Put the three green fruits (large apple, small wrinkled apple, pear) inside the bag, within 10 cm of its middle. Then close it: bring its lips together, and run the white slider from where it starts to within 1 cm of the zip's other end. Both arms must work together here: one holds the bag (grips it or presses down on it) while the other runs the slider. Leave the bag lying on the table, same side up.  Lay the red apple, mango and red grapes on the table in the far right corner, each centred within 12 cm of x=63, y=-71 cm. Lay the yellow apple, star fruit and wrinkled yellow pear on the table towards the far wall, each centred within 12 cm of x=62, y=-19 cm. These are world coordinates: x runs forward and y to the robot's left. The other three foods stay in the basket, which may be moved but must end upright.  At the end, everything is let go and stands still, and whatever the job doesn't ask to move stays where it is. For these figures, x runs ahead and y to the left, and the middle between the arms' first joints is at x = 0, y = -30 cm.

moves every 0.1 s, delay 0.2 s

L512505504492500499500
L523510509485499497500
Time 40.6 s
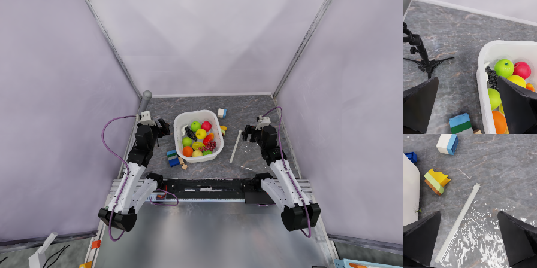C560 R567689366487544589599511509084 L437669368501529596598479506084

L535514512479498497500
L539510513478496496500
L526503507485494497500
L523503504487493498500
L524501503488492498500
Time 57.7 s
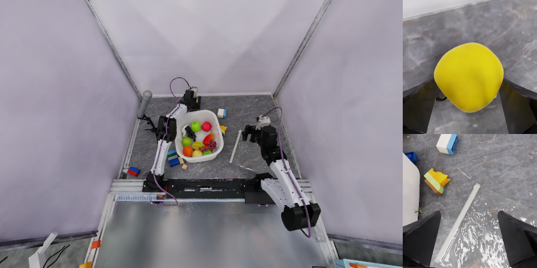C560 R567689366487544589599511509084 L478728455517563575598500478083

L501469490
L500489489
L501491489
L501490491
L501488493
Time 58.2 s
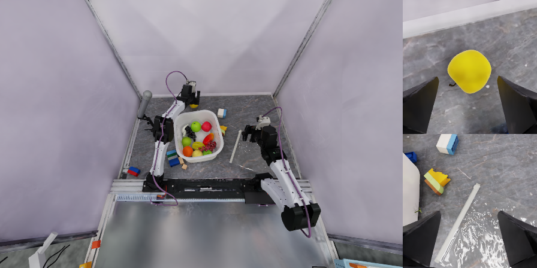C560 R567689366487544589599511509084 L477714454518560578598499478083

L500486495
L501485497
L502486499
L503491501
L502498501
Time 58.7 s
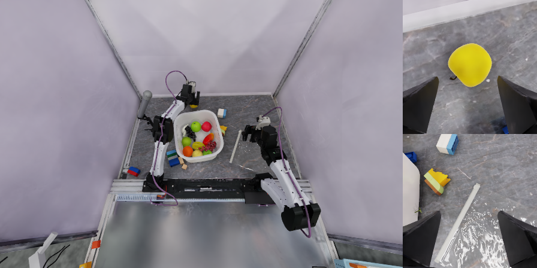C560 R567689366487544589599511509084 L477712452518562576598500478083

L502504501
L502505501
L502505501
L501505501
L501505501
L500504502
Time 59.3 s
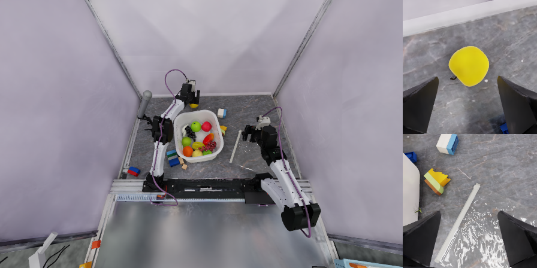C560 R567689366487544589599511509084 L477710452518561577597499478083

L500504502
L500504502
L500504502
L500504502
L500504502
L500504501
L500504502
R494498502498496497500 L485503500
R489496504497492495500 L470501498
R484493506496489493500 L457499496500501500500
R485491505497489493500 L458492495
R483490504498488492500 L453473497504502499500
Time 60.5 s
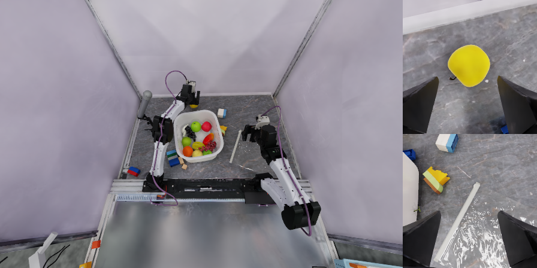C560 R566690367486547587599509511084 L476714451518562576598499478083

R483492504497488491500 L455458499508503498500
R480489505497486491500 L456455496508505498500
R484491504497488492500 L465460497508505498500
R480491505497486490500 L478468498506505499500
R474491505496483488500 L491477497505505500500
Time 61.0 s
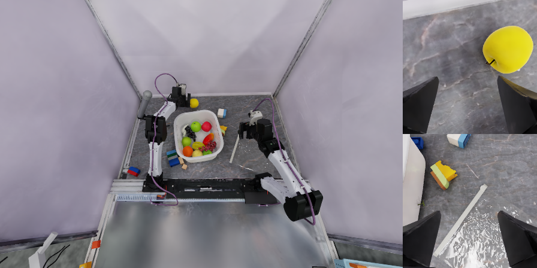C560 R560688369478553582597502525084 L458716449516564575598498481083

R466490508496479485500 L499481496503505500500
R464491509496478484500 L501482495503505500500
R465493507496477483500 L501480496503504500500
R465495506497477482500 L500480496503504500500
R463496505498478481500 L499480496503503500500
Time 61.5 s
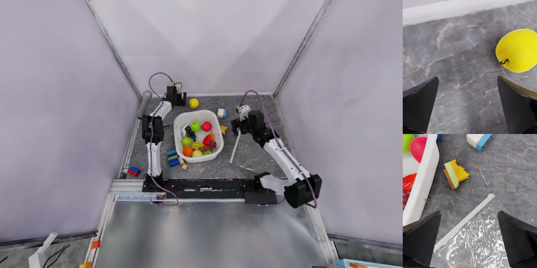C560 R548685374469560573589491545084 L453714450517563576598498480083

R462497505498478481500 L499483497503502500500
R461498504499478480500 L500490498
R463499505500480480500
R465502505501481479500 L499508500
R466504505500481478500 L499510500
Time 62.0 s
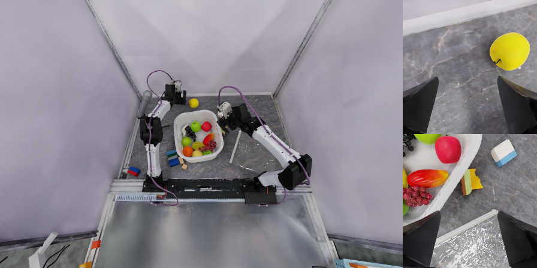C560 R531683377461569561569478569084 L454707449520559578597498476083

R469506507500482477500 L499509500
R471508508499482476500 L500508500
R474513508498483475500 L500507501
R477516507497483475500 L500507501
R482521507495484474500 L500506501
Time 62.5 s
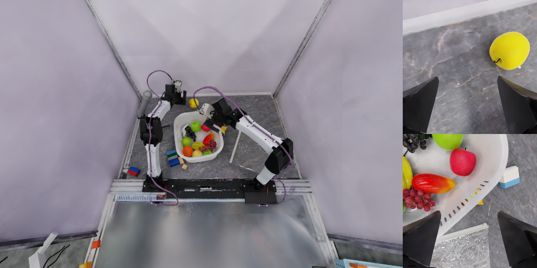C560 R514685381464578551543466583084 L454707449520560578597498476083

R486524507494484473500 L500506501
R492527507493485473500 L500506501
R497530506492486473500 L500506501
R503534503490486472500 L499506501
R506535503489486472500 L499505500
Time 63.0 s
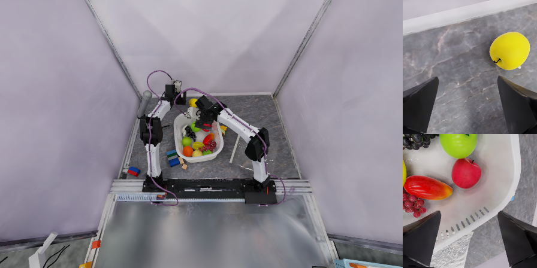C560 R503693387476588540517463591084 L454707449520559578597498476083

R509536501490487474500
R512533498491488477500
R514528495492489479500 L500498500
R511518495494490483500 L500498500
R508512499497492488500 L500498500
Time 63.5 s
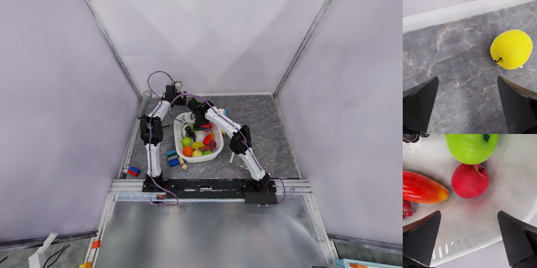C560 R501707392493596528496472596084 L454709449520560577597498476083

R507510499498493491500 L499498500
R507508500499494492500 L499498500
R506508501499495493500 L499498500
R505510503500496494500
R504511504500497494500 L500498500
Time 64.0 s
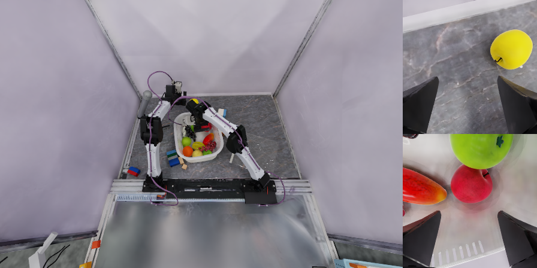C560 R501711393498597525486475596084 L454709449520560577597498476083

R503509506501497495500
R504508505501498496500
R504505504501498496500
R504502502501499497500
R505502500501499496500
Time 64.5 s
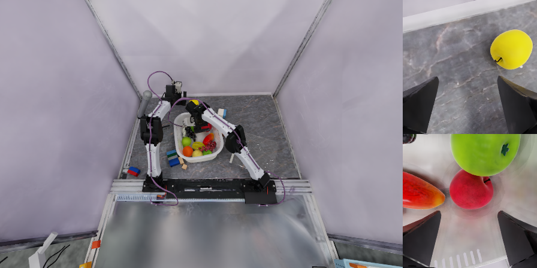C560 R501714394499597525483475595084 L454709449520560577597498476083

R506502500500499496500
R507502500500499496500
R506501499500499496500
R505501498500500497500
R504501498
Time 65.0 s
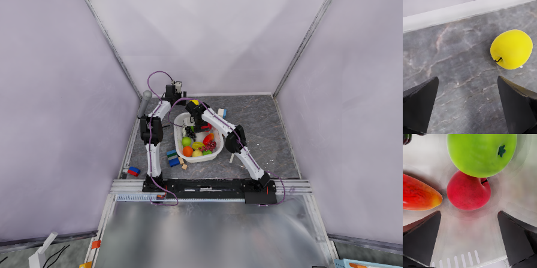C560 R501715395500597526482474595084 L454709449520560577597498476083

R503500498
R501498499
R501497499
R500497499
R500497499
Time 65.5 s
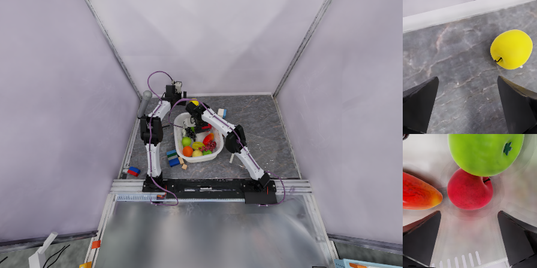C560 R502716395502597526481475595084 L454709449520560577597498476083

R500497499
R500497500
R499497500
R499497500
R499497500
R499497500
R499497500
R499498500
R499498500
R499498500
R500498500
R500498500
R501510503
R502520506
R502522507
R498521510
R496517513502500504500
R498517512502500503500
R499519508
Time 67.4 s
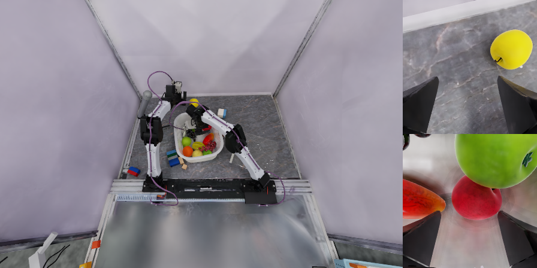C560 R503721395504597525481476595084 L454709449520560577597498476083

R499518505
R499517503
R499515504
R498516505
R498517506
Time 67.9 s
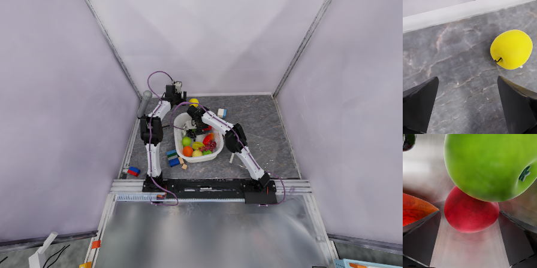C560 R503725397503596526482475595084 L454709449520560577597498476083

R499517506
R499517505
R500517504
R500515503
R500515503
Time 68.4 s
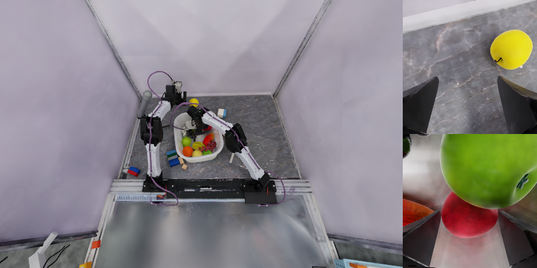C560 R503727397502596527482474595084 L454709449520560577597498476083

R500515503
R500515502
R500514502
R501513501
R501512501
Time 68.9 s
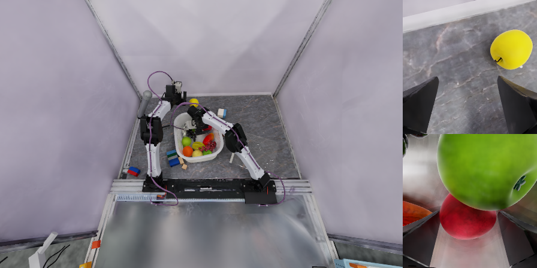C560 R502727398501596527482473595084 L454709449520560577597498476083

R501509501
R501505501
hold
R501498501
R501498500
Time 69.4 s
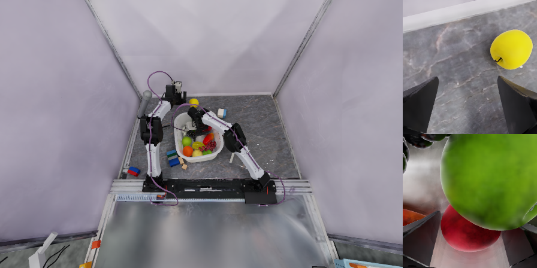C560 R502731398501597525481475595084 L454709449520560577597498476083

R501498501
R501498501
R500498500
R500498500
R501498501
R501498500
R501498500
R500498500
R500498500
R500497500
R501497501
R500498500500500500460
R500497501500500500460
R500498500500500500460
R499498499500499500460
R499498499500499500460
